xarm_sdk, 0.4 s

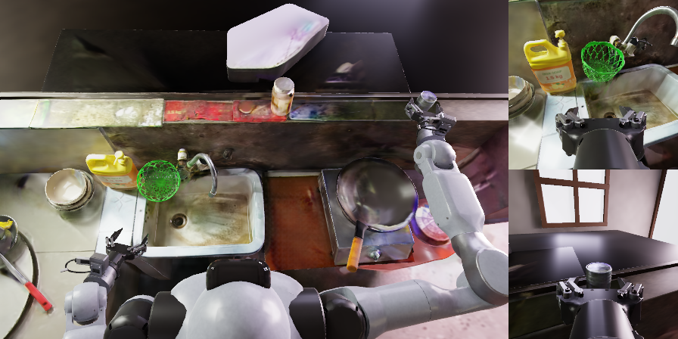R 672 -664 377, 90 -33 -29, -35 -94 0, 87. L 300 346 146, 79 -17 -59, -24 -97 -3, 90. Camera -5 2 1240, 44 -6 -90, -4 -100 5
right.set_servo_cartesian([671.8, -663.6, 376.5, -179.9, -73.0, -20.3])
right.set_gripper_position(819)
left.set_servo_cartesian([300.3, 346.3, 145.9, -177.0, -53.6, -16.2])
left.set_gripper_position(850)

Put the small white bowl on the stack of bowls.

right.set_servo_cartesian([667.4, -661.7, 377.5, -179.9, -73.0, -20.4])
right.set_gripper_position(850)
